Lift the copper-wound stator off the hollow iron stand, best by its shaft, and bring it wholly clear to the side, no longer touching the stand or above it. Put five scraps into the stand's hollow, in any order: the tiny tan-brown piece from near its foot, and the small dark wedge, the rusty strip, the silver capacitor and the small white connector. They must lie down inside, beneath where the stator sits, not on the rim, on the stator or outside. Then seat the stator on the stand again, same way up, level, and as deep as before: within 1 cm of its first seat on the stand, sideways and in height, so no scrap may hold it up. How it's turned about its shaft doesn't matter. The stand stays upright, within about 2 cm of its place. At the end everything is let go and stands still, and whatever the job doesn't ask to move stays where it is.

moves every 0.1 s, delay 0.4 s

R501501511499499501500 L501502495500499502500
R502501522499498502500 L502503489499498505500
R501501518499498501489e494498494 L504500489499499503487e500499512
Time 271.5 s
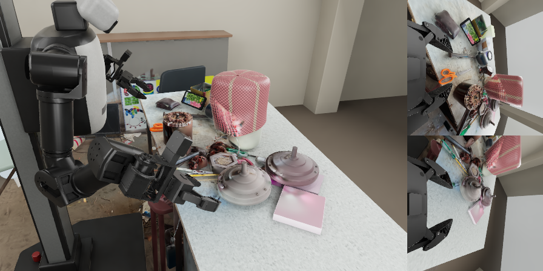C529 R509642415568557546556500417093e402636428 L439642600582557498496501400093e314605562

R500501507500499500489e493498493 L504496496501501500488e497495509
R498502499499500500491 L499500500501501500490
L500500501500500500495
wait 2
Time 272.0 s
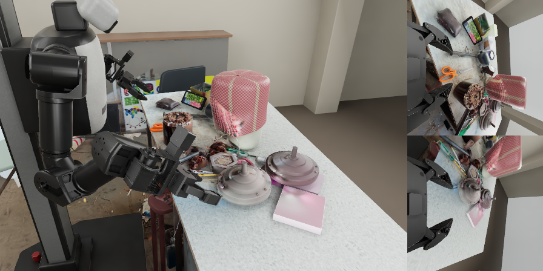C529 R510642420566558547558500418089e402636428 L439643598580560499499500400088e314606564

hold
hold
hold
hold
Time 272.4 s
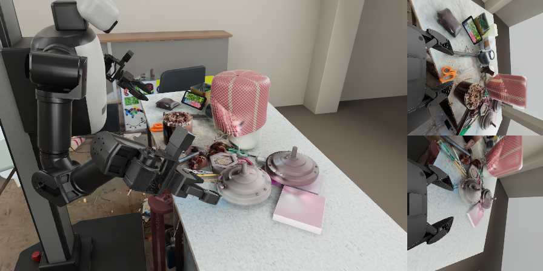C529 R510642420566558547558500418082e401636427 L439643598580561499498500400080e314605565

R501500506500499501460 L502504499500499503460
R501500512499498501460 L504507498500498506460
R502500516499498501464e495496487 L507505496499499506460
R502500516499498501485e493495483 L508504496499499505481e516512527
R499502515498498502500 L508503498500499504494e514509526
R500501516499498502500 L504505500501499505500
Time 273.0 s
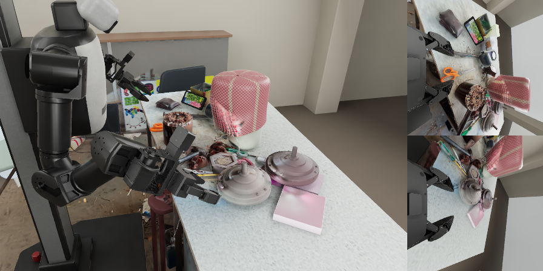C529 R510642421566559547558500418067e401636426 L439645598577564500500500400065e316607567

R501500516499498501500 L505504500500498504500
R502500516499498501500e500496488 L507503497499499504500
R503500516499498501500e500495487 L507503497500499504500e528517518
R500501513498498501500 L507502498500499503500e516502526
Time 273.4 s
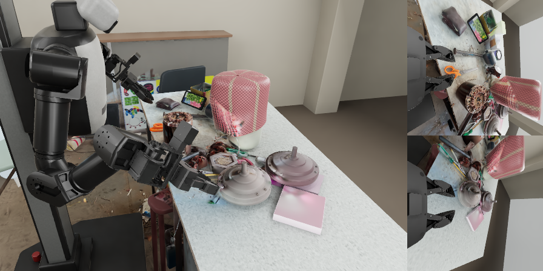C529 R510642427564561547559500420042e399634422 L441648597572570501502499400037e323613577

R500501515499498501500 L504504502500499504506
R501501514499498501500 L504505503500498505506
R502500515 L505506500499498505505e511492529
R503499515498498500500 L504507499499499505500e505484530
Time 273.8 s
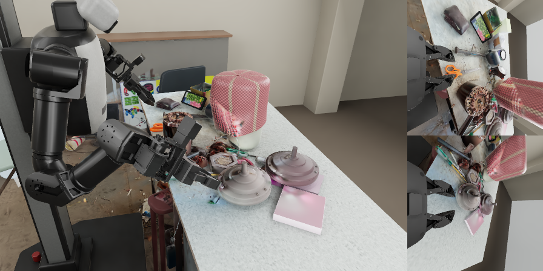C529 R511643433562562548561500421042e400633420 L443649595567574502504499400037e334620582

R503499516e507496491 L502509497499499506500
R503499516499498501500e508496491 L501509496499499506500
R500500516499498502500 L502509496499499506500e502473532
R502499517499498501506 L502508496499499506507e503470533
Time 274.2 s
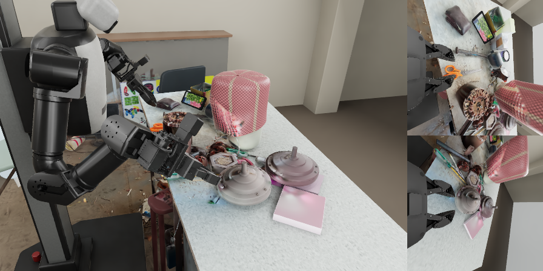C529 R511643438560564548562500422042e401633419 L444651596563578504507499400042e338619592

R502498516499498500506 L499510496500500507507
R502499515499498501505 L500509496499500506506
R503499515499498501500 L502507495499499506500
R503499516498498500500 L502507496499499505500e514486519
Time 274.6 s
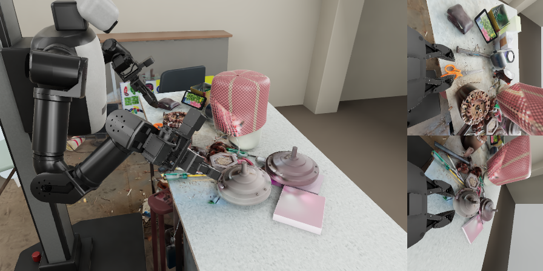C529 R512644445558566548564500423043e404632417 L447653595557582505511499401043e340610605

R502500516498498501500 L502507495499500505500
R502499516 L501508496500499506500
R503498515499498500500e511501506 L501507495500499506506
R503499515 L500506494499499505506
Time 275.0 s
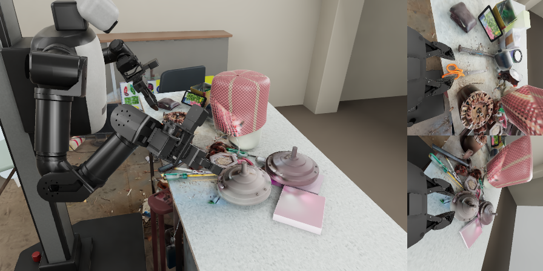C529 R512644451556567549566500425047e407632417 L447656594550587506512499401049e345603614

R502501517500498501500 L500505495499499505505
R502501516499498502500 L500505495500499505500
R503500515 L501505495500499504500
R504499515498498500500 L500505494499499504500
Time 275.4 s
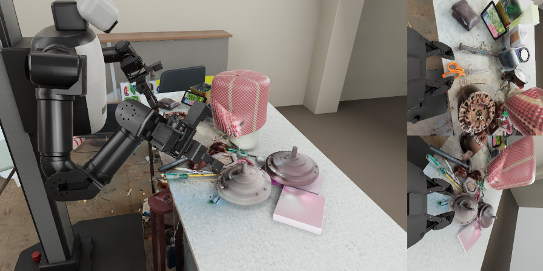C529 R513644456555568548567499426048e410632417 L448658593544590506514500401051e350598619

R503500515 L500505494499499505500
R503500515499498501507e511502511 L500505493499499505494e516486511
R503501515499498501507e512502512 L499506492499498504494
R503502518499498501505 L498506491500498503495
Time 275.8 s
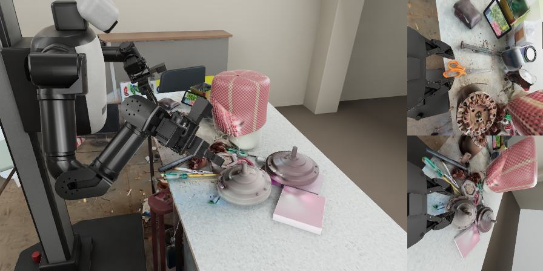C529 R514645463552570549569500427048e415632418 L448659591538592506517500401055e356594624

R503502516499498501500 L498506490499498503500
R504501515 L499505489498498504500e514491506
R504501514499498501500 L499505490499498504500e514492506
R503501515 L498505491500498504500
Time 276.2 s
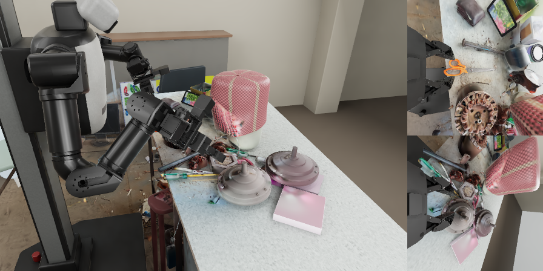C529 R514645468550571549570500429052e419632421 L449661589533594506519500402052e361591627

R504502514498498501500e511501515 L497506488499498504492
R505503514498499502500e511501517 L498505485498497503492
R504504518499498502500 L498504484498497503494e509505499
R504503516499498502500 L498504483497497503500e511501501
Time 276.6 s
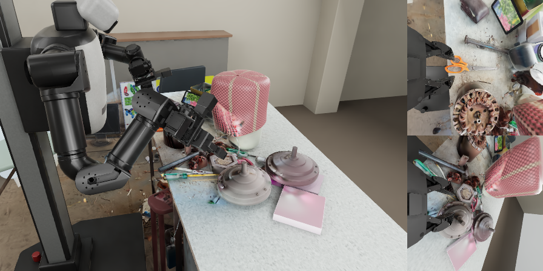C529 R515646475547573550572501431054e424632424 L448663585528596507523500403050e366589628

R504503515 L497504486498498503500
R505502514499498501500 L496505486499498504500
R504503514498498502500 L497505484498497504500
R505503514498498502495 L498504483498497503492e512503499
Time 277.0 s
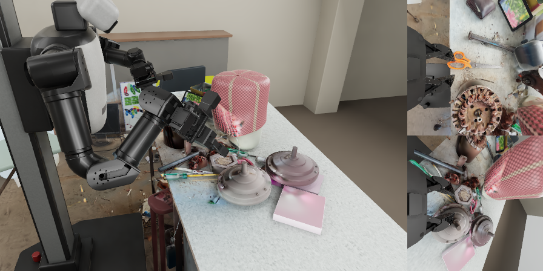C529 R517648479545575549573501432054e427632428 L448664581523597507527500404043e369594627

R505503515498498502495e510498513 L499503484498497503492e514499501
R505504514 L497503485499498504494
R505505515499498502500 L498504485498498504500
R506505513498498502500 L498504483498498503500e513503498
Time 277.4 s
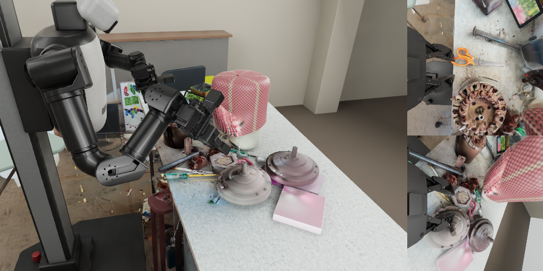C529 R518649485542577549575502434053e432630431 L447666575518598506532500405042e373598625

R506503514498498502500 L498504485498497503500e516496502
R504504515 L497503485499498504500
R505504514499498502495 L499503486500498502495
R505505514499498503495 L501503484500498501495
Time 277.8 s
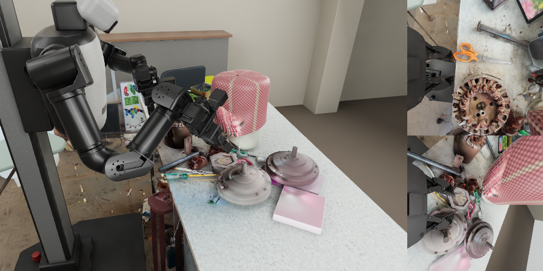C529 R520651490539579548576502435050e435630435 L446667571513599505535500406035e377600624

R507504513498498502500 L500503483
R506505514 L500502483500499500500
R506505513499499502500 L500502484500498499500
R505506513499498503500 L500503483
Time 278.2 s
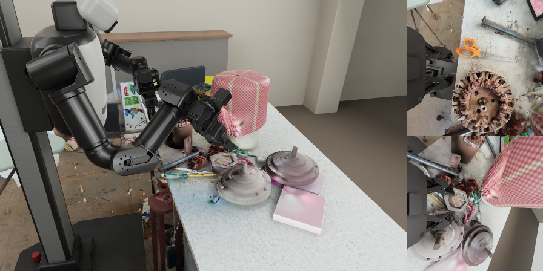C529 R522654496535581547577503437047e440628440 L446668565509599505540501408033e383599624

R506505513498498502500 L500503483500499500500
R506505513498498502495 L501502484500498500500
R506504513499498502495 L502502484500499499500
R507504511499499501500 L503502485501499498500
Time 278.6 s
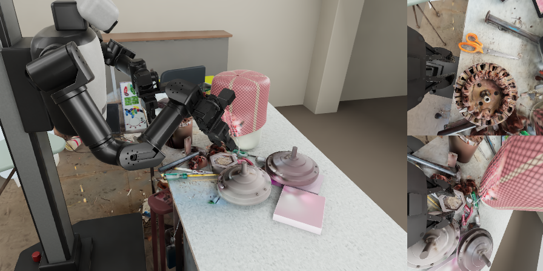C529 R525656501532583546579504438045e443627444 L447669559510599505543501410031e389599624

R505504510499499501500 L502501486e520496496
R504503509499499501500 L502501488500500499500
R505502508499499501500 L502501489
R504502508 L501501489500499499500e516497496
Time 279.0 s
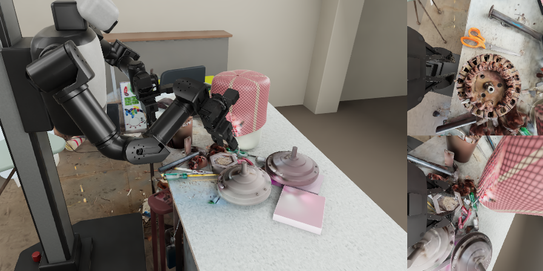C529 R527659506528585545580505440041e446625448 L448670554511599506546500411031e395599622

R504502507499499501500 L502501491e517495496
R503502506 L501501492
R504501505499499501500 L501501492501500500500
R502501505 L501501493
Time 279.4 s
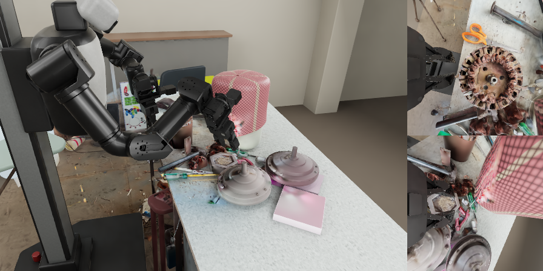C529 R528661509526586544581506441041e448623452 L449670550512599507548500412031e401598621

R503500504 L501501493500500499495
R502501504 L501501495500500499495e512492498
R502501504499500501500 L500501494e515490498
R502500504 L501500495501500500500
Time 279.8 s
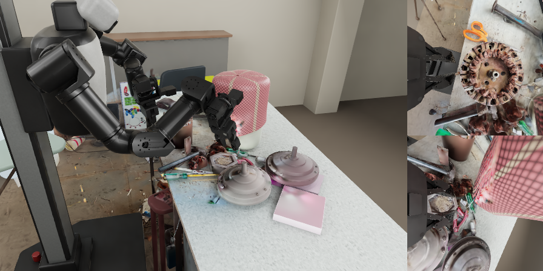C529 R529662511524587544581507442041e449622454 L450670547513599508549501413031e406597619

R502499504 L500501494
R502500504 L500501494
R503501504499499500500 L500501495500500499500e514490497
R503501504 L501501495e516487497
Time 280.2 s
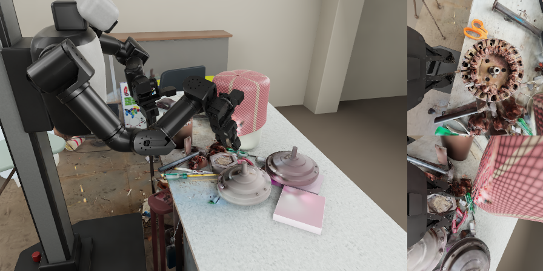C529 R530663513524587543581507442041e450621456 L451671545514599508550500413026e410595618

R502500504 L500501496
R502500504500499501500 L500501495501500500500
R503500503 L501501495e514493494
R502499502 L500501495e511491496
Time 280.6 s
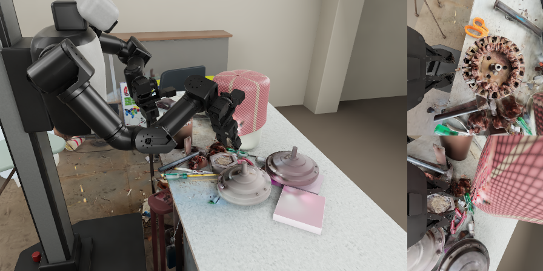C529 R531663514523588542581507442041e450620457 L451671543515599509551500414026e413594617

hold
L498501499
hold
hold
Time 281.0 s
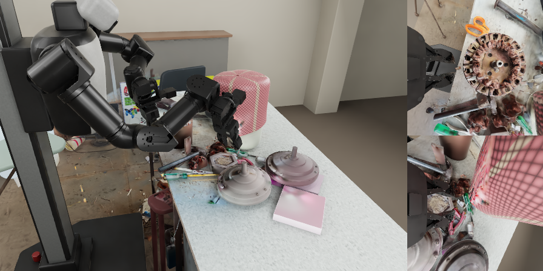C529 R531664515522588542582507443041e451619458 L452671542515598510551501414026e417591615

hold
hold
hold
R502504503502503503500 L500502500
